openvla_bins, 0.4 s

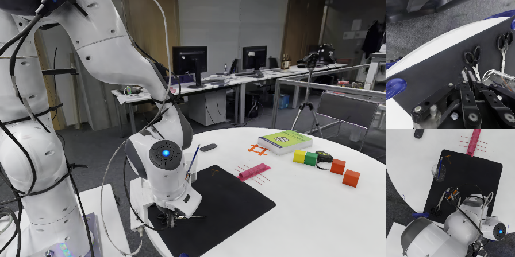R -75 285 695, -6 68 73, -22 -72 66, 5. Camera 579, -3 -93 -37

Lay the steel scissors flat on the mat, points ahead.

128 136 126 162 124 135 0
